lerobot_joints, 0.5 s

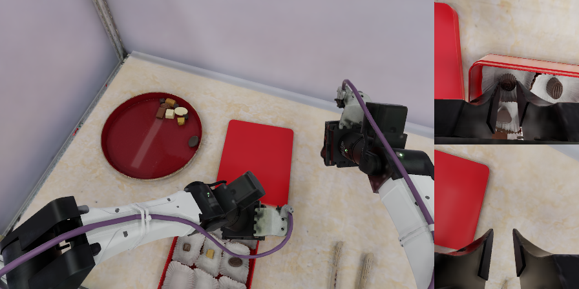R joints 14 122 108 -35 -5 -8, 527 -162 136, 59 26 -76, 40 -92 0, 32. L joints -43 113 74 -23 19 32, 302 -17 29, 10 -54 -84, -98 -20 1, 26. Camera 152 1 750, 43 15 -89, 33 -94 0
{"right_j1.pos": 14.2, "right_j2.pos": 121.5, "right_j3.pos": 107.9, "right_j4.pos": -35.3, "right_j5.pos": -5.4, "right_j6.pos": -8.0, "right_grip.pos": 36, "left_j1.pos": -42.5, "left_j2.pos": 113.4, "left_j3.pos": 74.0, "left_j4.pos": -22.7, "left_j5.pos": 18.6, "left_j6.pos": 32.2, "left_grip.pos": 29}

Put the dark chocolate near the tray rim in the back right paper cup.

{"right_j1.pos": 14.2, "right_j2.pos": 121.5, "right_j3.pos": 107.9, "right_j4.pos": -35.3, "right_j5.pos": -5.4, "right_j6.pos": -8.0, "right_grip.pos": 36, "left_j1.pos": -42.6, "left_j2.pos": 113.2, "left_j3.pos": 74.2, "left_j4.pos": -23.2, "left_j5.pos": 18.7, "left_j6.pos": 32.2, "left_grip.pos": 0}
